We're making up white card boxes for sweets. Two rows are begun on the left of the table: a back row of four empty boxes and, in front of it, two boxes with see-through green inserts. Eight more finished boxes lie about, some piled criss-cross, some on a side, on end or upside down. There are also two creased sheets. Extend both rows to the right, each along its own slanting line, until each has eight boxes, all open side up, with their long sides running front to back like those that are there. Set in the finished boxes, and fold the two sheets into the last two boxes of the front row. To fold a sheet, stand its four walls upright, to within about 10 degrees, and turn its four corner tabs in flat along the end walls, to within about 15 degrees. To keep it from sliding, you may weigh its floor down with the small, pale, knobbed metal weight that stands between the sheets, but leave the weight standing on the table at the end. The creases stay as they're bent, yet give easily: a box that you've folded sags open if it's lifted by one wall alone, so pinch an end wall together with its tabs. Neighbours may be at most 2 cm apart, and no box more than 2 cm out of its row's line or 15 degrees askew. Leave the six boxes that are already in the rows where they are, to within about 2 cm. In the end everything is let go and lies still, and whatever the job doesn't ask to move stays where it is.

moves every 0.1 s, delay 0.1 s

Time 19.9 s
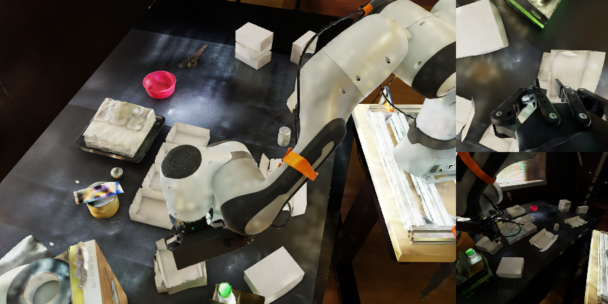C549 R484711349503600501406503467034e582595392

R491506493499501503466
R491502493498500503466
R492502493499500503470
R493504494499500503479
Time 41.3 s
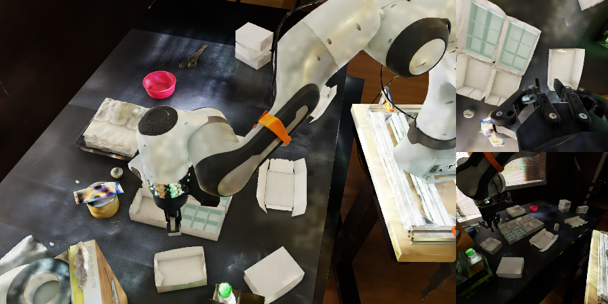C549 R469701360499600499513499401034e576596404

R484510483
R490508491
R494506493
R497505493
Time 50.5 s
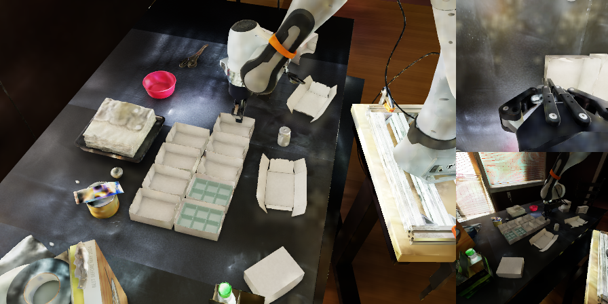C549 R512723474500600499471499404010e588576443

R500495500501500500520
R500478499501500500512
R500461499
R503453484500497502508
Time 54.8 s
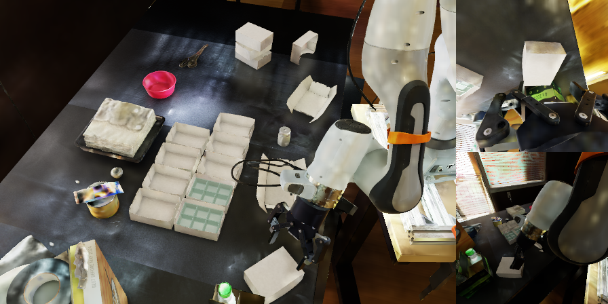C549 R533708345468585459563487423088e593572419

R488532489489496492500
R488536478493497495500
R494527475496498497500
R497517479498498498500
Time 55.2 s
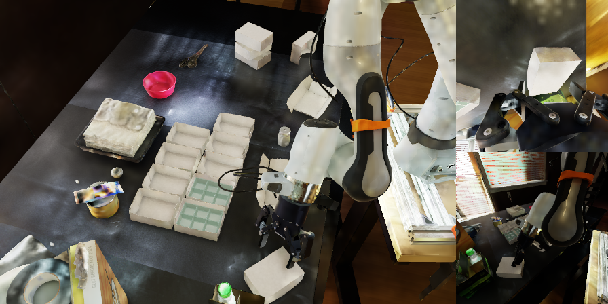C549 R529717346476583450564475428088e581582433

R501507481
R504501484
R505500486503502502500
R505501488506504504500
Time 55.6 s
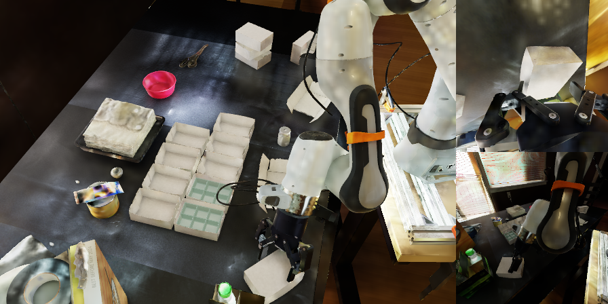C549 R529721340477582448566473429088e578587429

R504502489510508506500
R503500489513510509500
R501497489515511510500
R500493489515511511500
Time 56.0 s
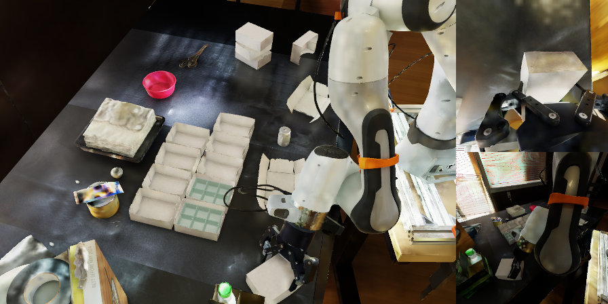C549 R531725337470586458562484423088e580586413

R499493491511509509500
R498494494507506506500
R496498500503504503500
R494500506501503501500
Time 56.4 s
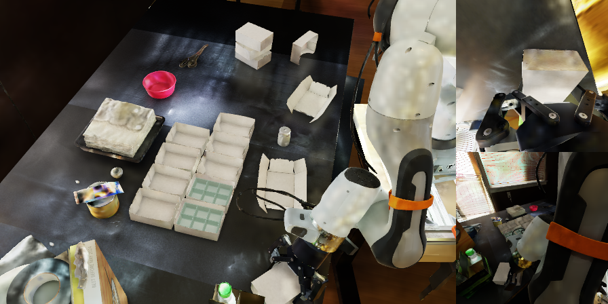C549 R532725332459587471557499418088e591584392

R493500508500502500460
R496500506500502500460
R498497504500501500460e505496499
R500495503500501499460
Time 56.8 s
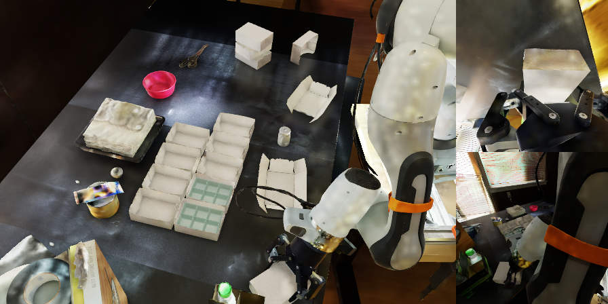C549 R531725334458586472556500417084e592584391

R501477502500501499460
R502460501499501499460
R505440501
R509426503499501496490
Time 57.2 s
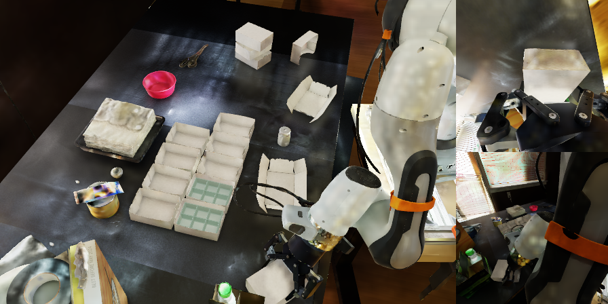C549 R528720333456585472556502417084e596581391

R512432505500500496490
R514442505500500496490
R514463505499500497490
R514482507500500497490
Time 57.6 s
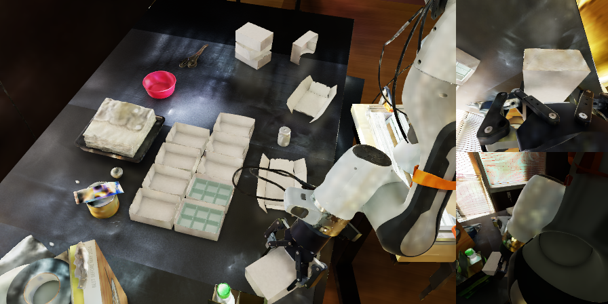C549 R527702332456585472555501416084e609570393

R512495509500500496490
R510502510501500496490
R510502508501500496490
R509501507501499496490
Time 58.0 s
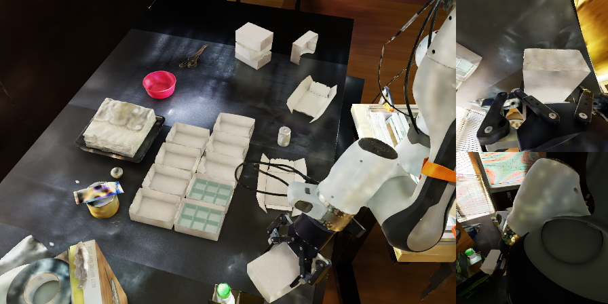C549 R528700333456585472555501416084e613567394

R508499505500499497490
R506497503
R504496502
R502498501
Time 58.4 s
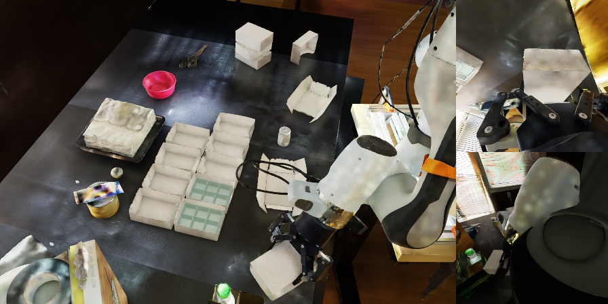C549 R530700334458586473555500417084e613566394

hold
hold
hold
hold
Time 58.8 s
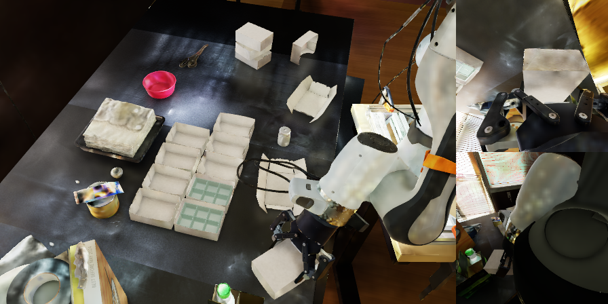C549 R531699335459587472555500417084e614566396

hold
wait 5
R498501505501500499490
R498501512502500497490
R496501530505500493490
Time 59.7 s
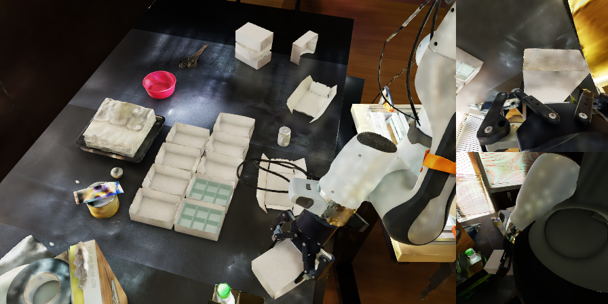C549 R531700335459587472555499417084e614565396

R495499546507500489490
R495495565510500485490
R497492579511500481490
R500492590513502479490
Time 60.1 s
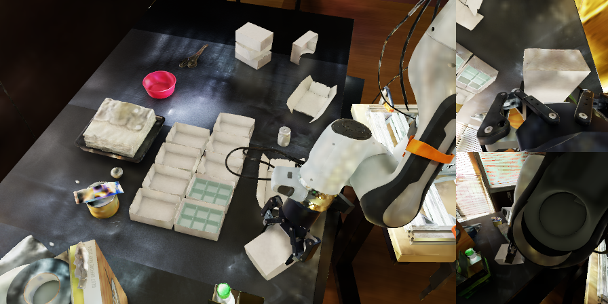C549 R527702349470593480556501417084e616564397

R502492594513503477490
R502493594513503477490
R500493590513503478490
R494493588514502478490
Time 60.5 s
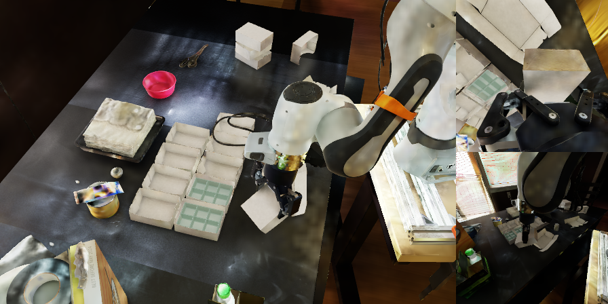C549 R528701380493600495556499417084e617560406

R490493589514501479490
R486495591515501479490
R483498593517500479490
R481500594518500478490
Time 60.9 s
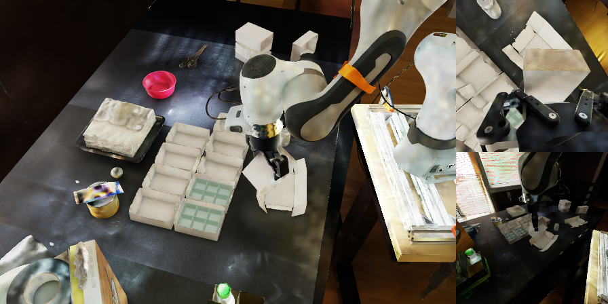C549 R529699408517598506554496416084e611562409

R479501594519499478490
R478501594519499478490
R478501595519499477490
R477500595519499477490
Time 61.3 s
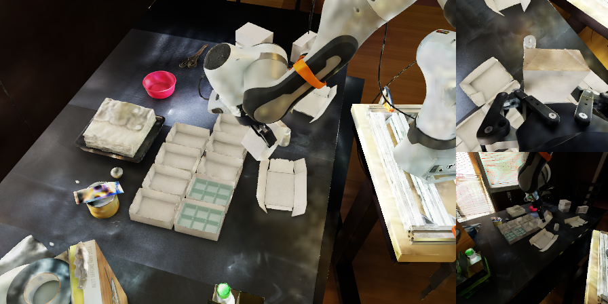C549 R527699437539590520553496415084e598570407

R477500596519498477490
R476500596519498477490
R476499595520498477490
R476499587518498478490
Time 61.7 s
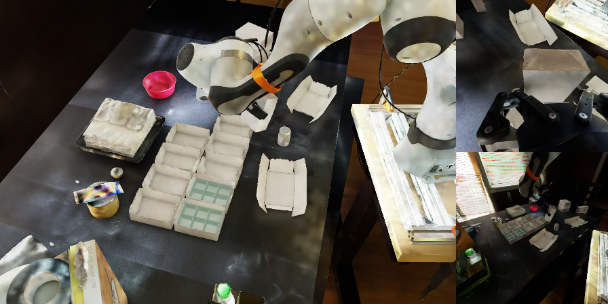C549 R526699466559574533552496415084e582586408

R476499579517498480490e453578528
R477500559514498484490
R478500543511498488490
R480509522508497493490
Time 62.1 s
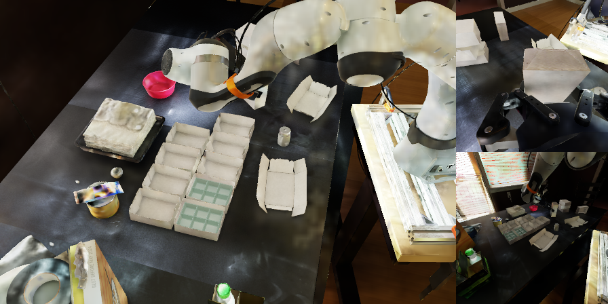C549 R524699491572556541552497414084e570603415

R481517508506497497490
R484527499504497499490
R486534496504498500490
R488532496503499501490
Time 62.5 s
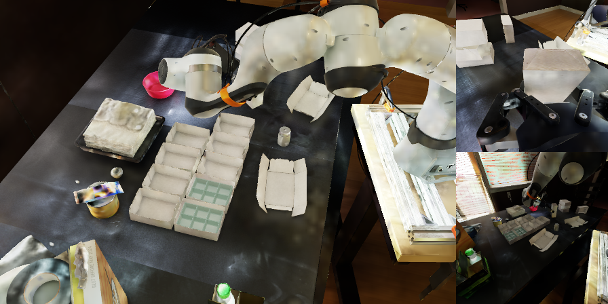C549 R522705495574551544553497415084e566613419

R488528497503500502490
R487520497503500503490
R486515497503500504490
R486509496503500504490
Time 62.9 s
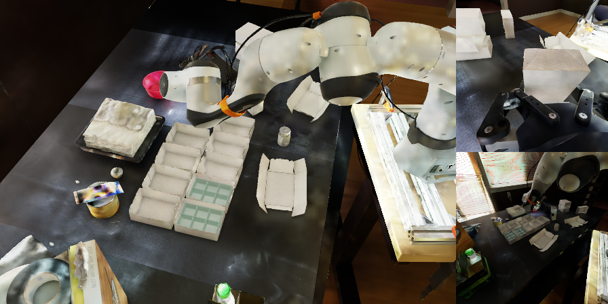C549 R522712496575548545554496416084e564619420

R487506495502501505490
R488504494502501505490
R489504494502501504490
R489503494502501504490
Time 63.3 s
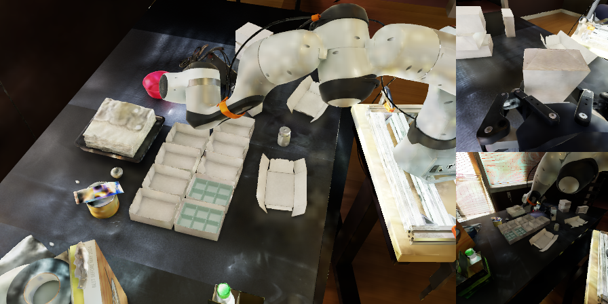C549 R522713496575548546554496416084e564620420

R489503494502501504490
R491503495502500503490
R494502497
R497502499
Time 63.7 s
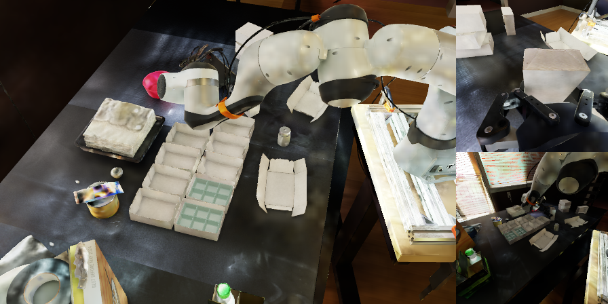C549 R520714494573550546554498416084e564621420

hold
hold
hold
hold
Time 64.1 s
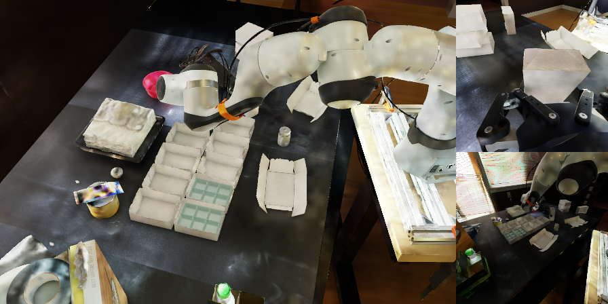C549 R519714494573550546554499416084e564622420

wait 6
R501498501500500500514
R501498500500500500505
R501499500500500500505
hold
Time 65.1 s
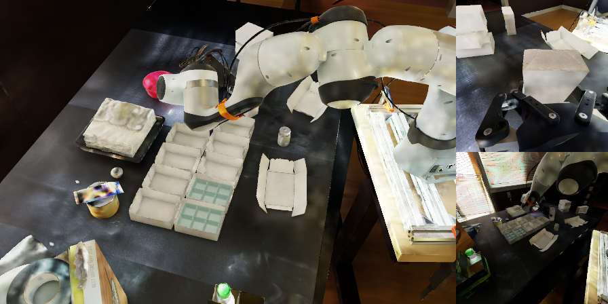C549 R519714494573550546554500416088e564622420

R497497497
R494495495
R486489490
R480485485
R476483482
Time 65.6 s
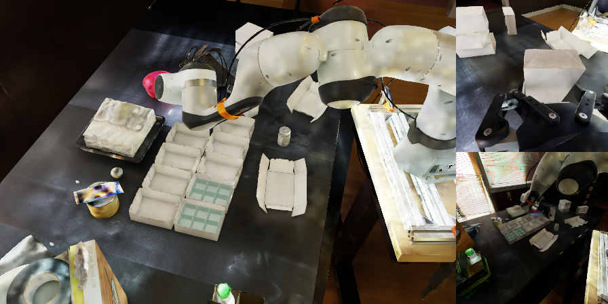C549 R517712493573550547554500416089e564622420

R473484482
R478484487
R483484491
R491473498501503505500
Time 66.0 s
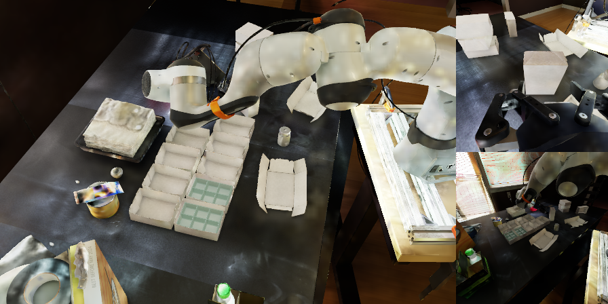C549 R510705488573550547554501416089e564623421

R497462502503506511500
R505464506507515523492
R511471507510522535492
R518484506511530542490
